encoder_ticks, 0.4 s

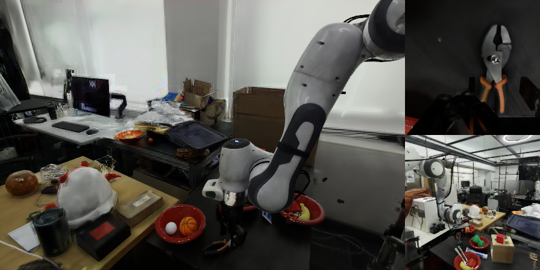R joints 11 62 7 -102 -21 163 -40, 560 210 31, 2 1 -100, -96 28 -1, 58. Camera 247 611 586, 69 -63 -35, -67 -74 0
2176,2752,2123,892,1806,3905,1593,58

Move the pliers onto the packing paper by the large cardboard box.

2196,2799,2129,969,1821,3864,1608,56
